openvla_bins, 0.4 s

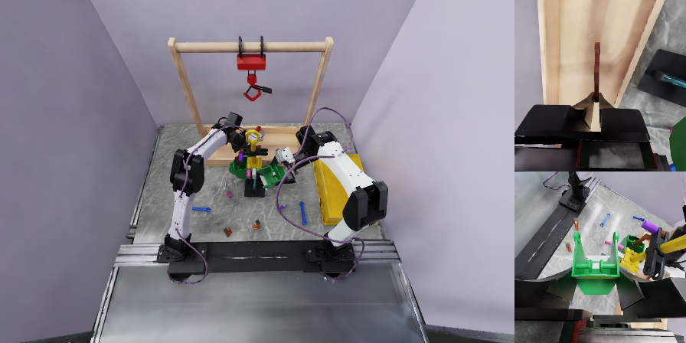R 66 14 838, -87 44 22, -38 -88 27, 70. L -74 -123 1101, 46 13 88, 22 94 -26, 10. Camera 968, 0 -53 -85

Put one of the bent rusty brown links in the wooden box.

128 128 128 128 128 128 85 127 136 138 127 127 128 0
